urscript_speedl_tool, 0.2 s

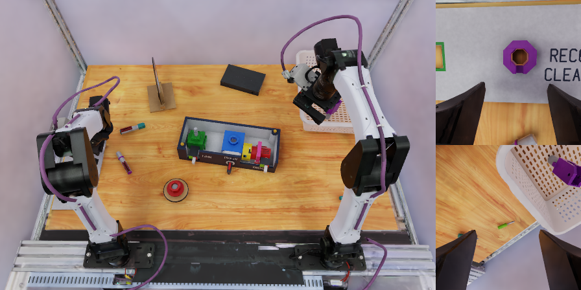R 318 768 558, 3 97 25, 63 -21 75, 73. L -435 921 494, -68 73 -1, 0 2 100, 73. Camera 974, 0 87 50, 100 0 0

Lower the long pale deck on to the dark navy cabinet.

speedl(in_tool([0.000, 0.000, 0.000, 0.00, 0.00, 0.00]), a=5) # right
rq_move(35) # right
speedl(in_tool([-0.001, -0.003, 0.002, 0.02, -0.01, 0.01]), a=5) # left
rq_move(33) # left
